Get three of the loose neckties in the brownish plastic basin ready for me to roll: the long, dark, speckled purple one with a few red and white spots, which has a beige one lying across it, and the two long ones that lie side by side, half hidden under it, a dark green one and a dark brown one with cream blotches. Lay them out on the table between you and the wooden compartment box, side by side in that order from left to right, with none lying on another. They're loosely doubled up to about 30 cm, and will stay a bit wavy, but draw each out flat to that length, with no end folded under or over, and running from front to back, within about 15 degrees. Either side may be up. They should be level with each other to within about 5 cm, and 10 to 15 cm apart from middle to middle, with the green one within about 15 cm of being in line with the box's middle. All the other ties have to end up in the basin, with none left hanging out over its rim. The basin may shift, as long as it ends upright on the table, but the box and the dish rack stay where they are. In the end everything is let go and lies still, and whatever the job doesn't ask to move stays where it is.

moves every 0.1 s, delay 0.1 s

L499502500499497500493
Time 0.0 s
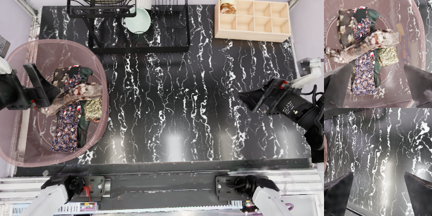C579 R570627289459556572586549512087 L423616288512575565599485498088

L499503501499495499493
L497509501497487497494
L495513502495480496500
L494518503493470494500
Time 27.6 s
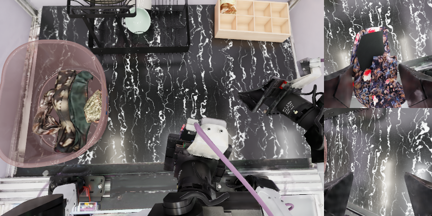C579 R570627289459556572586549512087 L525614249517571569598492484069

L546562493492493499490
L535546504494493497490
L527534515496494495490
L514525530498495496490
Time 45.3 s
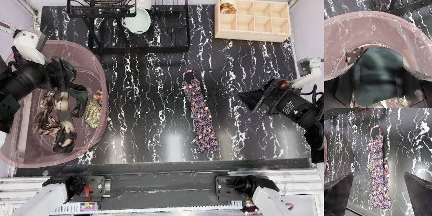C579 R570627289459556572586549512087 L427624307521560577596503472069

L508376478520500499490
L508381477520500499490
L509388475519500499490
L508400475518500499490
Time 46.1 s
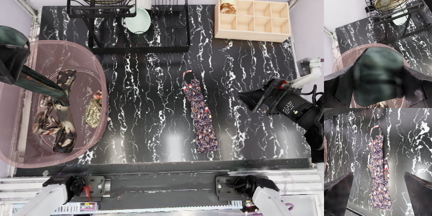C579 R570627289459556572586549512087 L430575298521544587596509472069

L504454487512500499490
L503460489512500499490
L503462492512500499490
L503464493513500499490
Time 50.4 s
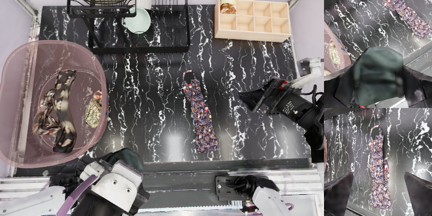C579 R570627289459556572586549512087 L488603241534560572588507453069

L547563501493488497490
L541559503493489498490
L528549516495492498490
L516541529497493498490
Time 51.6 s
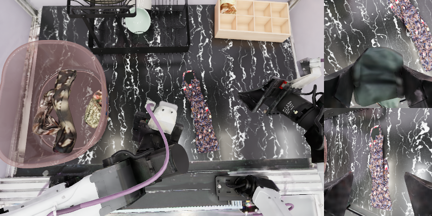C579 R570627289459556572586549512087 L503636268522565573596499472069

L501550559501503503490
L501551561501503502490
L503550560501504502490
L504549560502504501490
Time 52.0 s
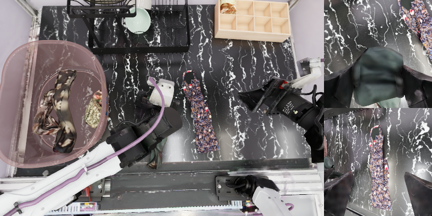C579 R570627289459556572586549512087 L502648285519566573597501475069

L504548559502504500490
L504546559502504500490
L505537556503504499490
L508528555504504498490
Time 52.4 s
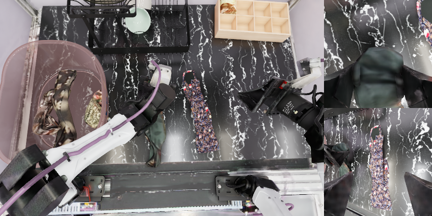C579 R570627289459556572586549512087 L500666302516568572597503475069

L509516548505504497490
L508510542504504498490
L505505530503503499490
L503503522502503500490
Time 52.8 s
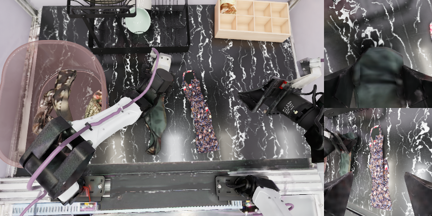C579 R570627289459556572586549512087 L502673317519566573597501474069

L500503512
L499504506
L498504504
L498504503
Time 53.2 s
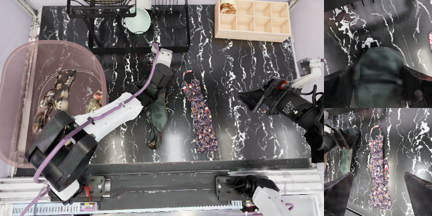C579 R570627289459556572586549512087 L503673319520565573596501473069

L498504503
L498504503
L498504503
L498503503
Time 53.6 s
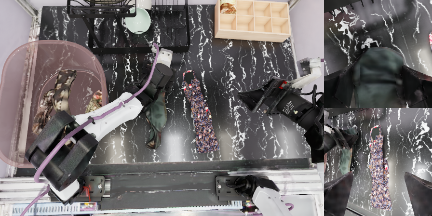C579 R570627289459556572586549512087 L503673320520565573596501472069

L498502501
hold
hold
hold
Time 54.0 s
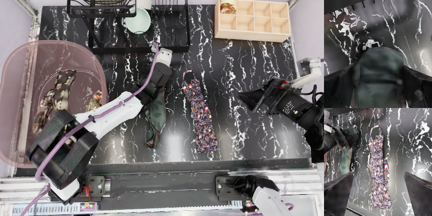C579 R570627289459556572586549512087 L502673320520565573596502472069

L500500499500500500519
L500500499500500500519
L500500499500500500518
hold
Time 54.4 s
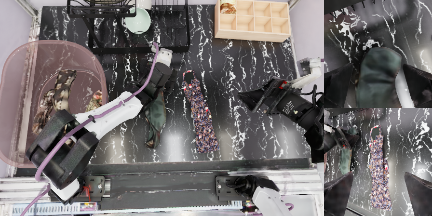C579 R570627289459556572586549512087 L502673320520565573596502472087

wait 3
L499495498
L500488496
L499470492
L499452488501499500500
R495502498499500499500 L492427485
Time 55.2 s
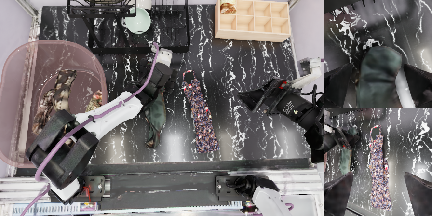C579 R570627289459556572586549512087 L501673320520566573596503472087

R490505495498501498500 L488405483504497498500
R477513488494502495500 L474400481505497498500
R466520481491503493500 L460406478504497499500
R453529473487506490500 L445422476501497501500
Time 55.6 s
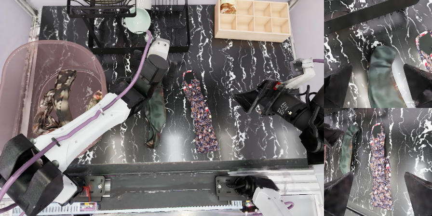C579 R565628287458558570587547514087 L499648316522561576596501472087

R448537468484509488500 L435435476499497503500
R447542466482513486500 L424450479498497504500
R451545467481517484500 L421459478497499504500
R454545470482519483500 L417475479497501504500
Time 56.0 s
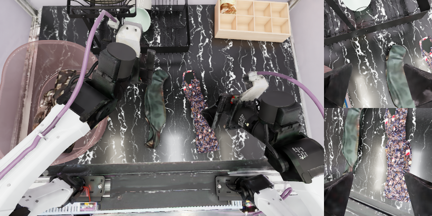C579 R543636276461570559591539515087 L480625313518557580597500478087

R455545472483521482500 L415490480496502504500
R454536475486520482500 L415506482495503504500
R451528478489520484500 L419513484495505503500
R453525482490518485500 L422514486497506502500
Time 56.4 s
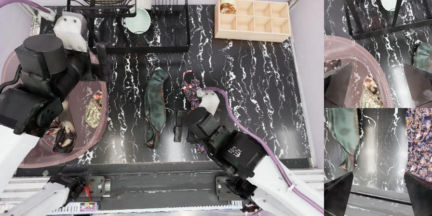C579 R523651263479587544597522504087 L451618311512556582599502484087

R457526484491517485500 L426511487498507501500
R465523488492515486500 L430515491500508500500
R470520491493513487500 L434519494501509500500
R479515494495511489500 L450540501499510499500
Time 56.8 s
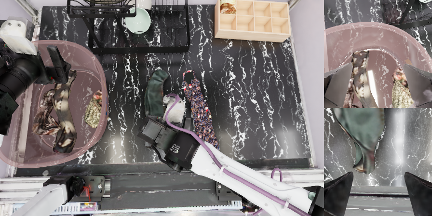C579 R503661257494594534599510492087 L418622309507558581599503489087

R485511496496509489500 L463556509498511499500
R494508496497507491500 L485569517496511498500
R500505496498505491500 L499573518496510498500
R507502497499504493500 L506559518499508499500
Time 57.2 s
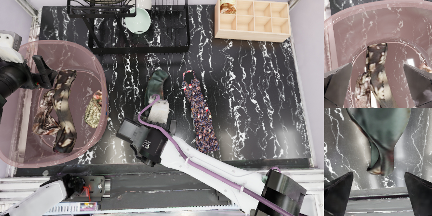C579 R496664257499595530599505487087 L406639311510563577599501486087

R509500497499503493500 L506548518502506499500
R510500498500503494500 L506536516503505499500
R509500498500502495500 L507530514503504499500
R509500498500502495500 L508521510503504499500
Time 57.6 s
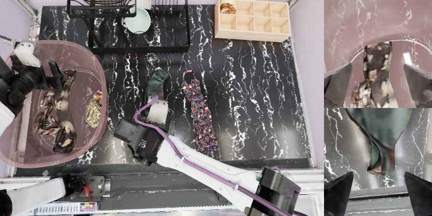C579 R496664256501596529599503486087 L405656315512565575599500484087

R509500498500502495500 L509514507502504499500
R508500499500502495500 L510508503502504499500
R506500500501501496500 L510505500501504499500
R504500501502500497500 L511505498500503498500
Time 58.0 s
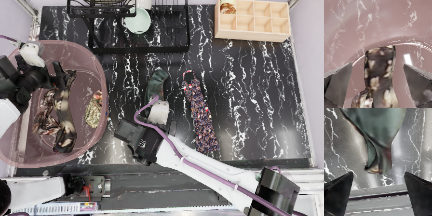C579 R497664256504596528599500484087 L405659318512563577599501483087

R503500502 L511506497499503498500
R501500502 L511506496498503498500
L511507496498503498500
L509506496498503498500
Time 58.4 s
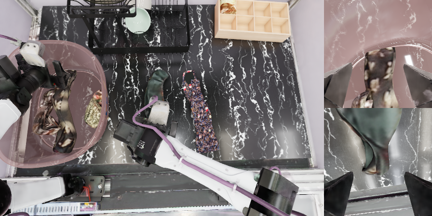C579 R498664256506595529599498484087 L405659318513563577598502483087

L507505496499502498500
L504503498
L502501499
hold
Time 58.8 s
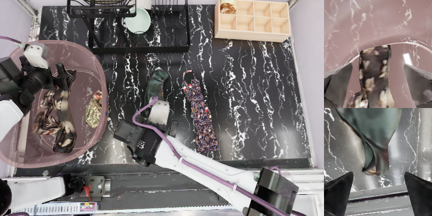C579 R498664256507595530599498484087 L407661317515563576598500481087

hold
hold
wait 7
R497505500499500501493 L497504502500500500495
R496511501499500501493 L494509502500500500495
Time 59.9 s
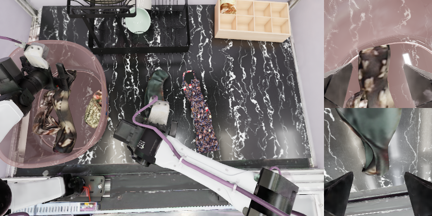C579 R498664256506595530599498484087 L408661317516563576598499480086

R495521501499500501494 L493519502
R496531500 L492527502
R499535498 L494530501
R500535498 L494532498
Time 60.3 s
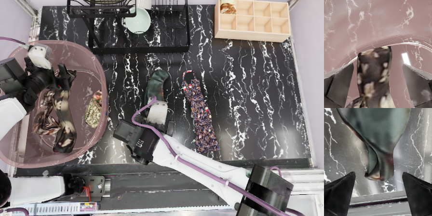C579 R497669257506595530599499484080 L407666318517564575598498480082

R499526499 L495524497
R497518499 L495515499
R498511499 L494506500
R501511497 L495506497
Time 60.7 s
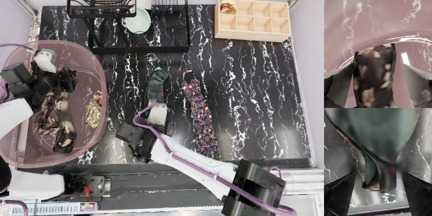C579 R496675257506595530599499484080 L407673319517563576598499480082

R503511496 L496506495
R504511496 L496506494
R504511496 L497506494
R504511496 L497507494
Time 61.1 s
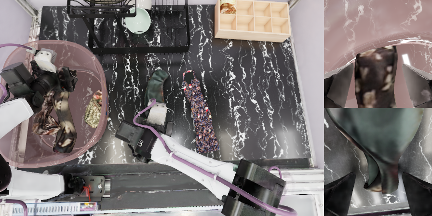C579 R496675257505595531599500484080 L407673319516562576598499480082

R504510496 L497506494
R504510496 L498506494
R504510496 L499506495
R504510496 L500506495
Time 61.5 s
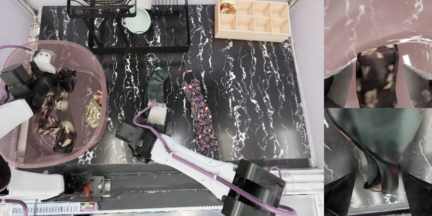C579 R496675257505595531599500484080 L406673319517561577598500479082

R504510496 L500505495497499499500
R504510496 L500505495497499499500
R504510496 L500505495497499499500
R504510496 L500505495497499499500
R504510496 L500505496
R504510496 L500505496
R504510496 L500505496
R504510496 L500505496
R504510496 L500505496
R504510496 L500505496
R504510496 L500504496
R504510496 L500504496
R504510496 L500504496
R504510496 L500504497
R504510496 L500503498
R504510496 L500503497
R504510496 L500503498
R504510496 L500503498
R504510496 L500503498
R504510496 L500503498
R504510496 L500503498
R504510496 L501503498
R504510496 L500503498
R504510496 L501503498
R504510496498500498460 L501503498499500500460
R504510496498500498460 L501503498499500500460
